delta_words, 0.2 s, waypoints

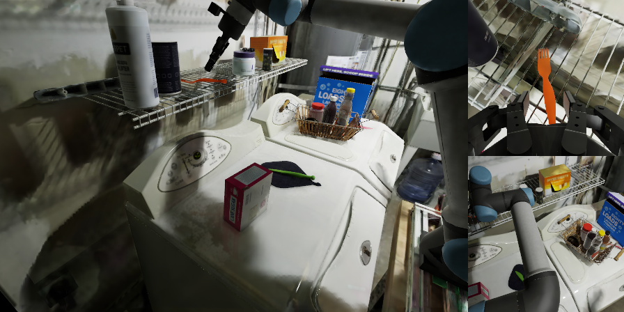R -72 134 810, -50 87 3, 6 0 100, 45. Camera 498, 3 51 86, 100 -5 0

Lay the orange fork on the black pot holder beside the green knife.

R left 6 down 16 away 2 ccw 2 open 1
